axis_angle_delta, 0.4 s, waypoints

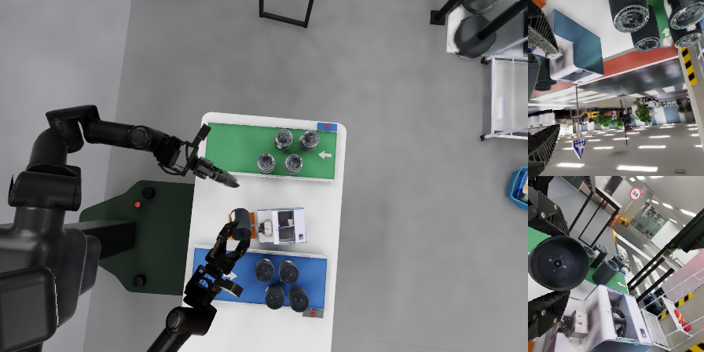R 477 166 204, 45 84 -31, 49 -52 -69, 69. L 459 295 246, 92 -33 -22, 16 -19 97, 94. Camera 542 259 1283, -2 8 -100, 99 11 -1

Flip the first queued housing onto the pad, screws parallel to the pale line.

right position: -0.8 -0.7 -5.3; rotation: -0.95 -0.30 0.02 26.4; gripper: 2.8
left position: 0.6 3.0 -2.2; rotation: 0.99 0.12 -0.12 22.4; gripper: 9.4
